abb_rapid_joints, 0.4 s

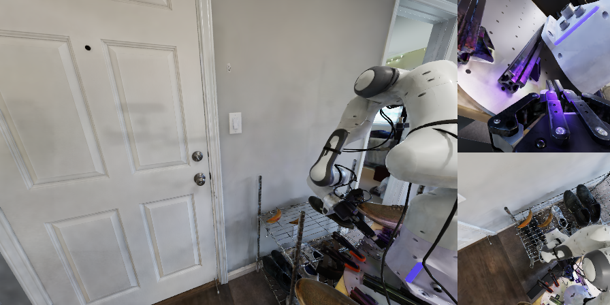R joints -54 38 24 -146 -22 108 -30, 85 -61 31, -89 28 -37, -4 74 67, 6. Camera 52 611 516, 80 -54 -27, -57 -82 -4
MoveAbsJ [-54.2,38.1,24.2,-146.3,-22.2,107.9,-30.5], vmax, fine, tool0;
g_MoveTo 5.6;

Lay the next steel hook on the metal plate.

MoveAbsJ [-54.2,38.1,24.2,-146.3,-22.0,107.9,-30.5], vmax, fine, tool0;
g_MoveTo 19.6;
